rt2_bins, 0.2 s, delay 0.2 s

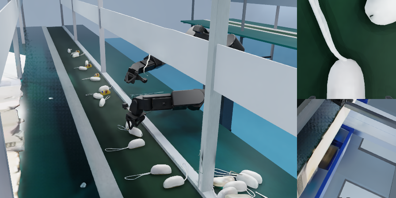R 505 -135 234, 54 81 -21, -19 36 91, 3. L 555 121 47, 13 -25 -96, -88 -48 1, 47. Camera 1038 1681 808, -33 -88 -34, -94 35 0

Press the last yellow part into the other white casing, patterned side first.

0 128 128 128 128 128 128 246 128 127 130 126 126 128 132
